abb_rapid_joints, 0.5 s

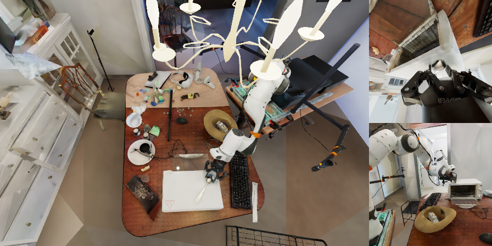R joints 34 51 -4 -84 4 176 -2, 748 437 215, 57 30 -77, -49 87 -2, 51. Camera 991 578 1195, -24 -49 -84, -90 43 0
MoveAbsJ [33.9,51.2,-4.1,-84.0,3.9,175.9,-1.6], vmax, fine, tool0;
g_MoveTo 50.8;

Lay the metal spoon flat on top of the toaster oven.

MoveAbsJ [33.3,50.7,-3.3,-84.6,3.8,175.7,-1.7], vmax, fine, tool0;
g_MoveTo 57.5;
